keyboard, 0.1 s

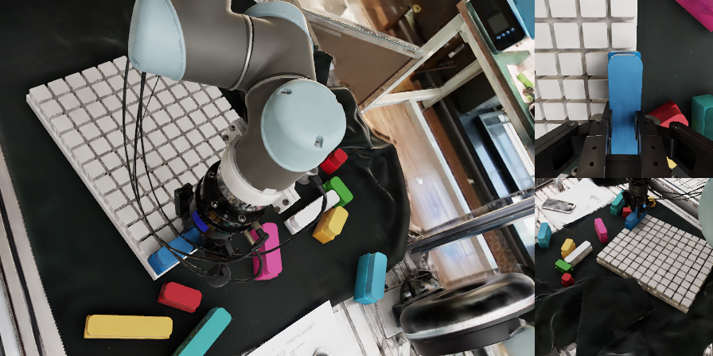R 175 685 212, -1 100 -2, 65 -1 -76, 23. Camera 768, 37 83 42, 91 -41 0

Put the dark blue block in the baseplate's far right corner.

> x23
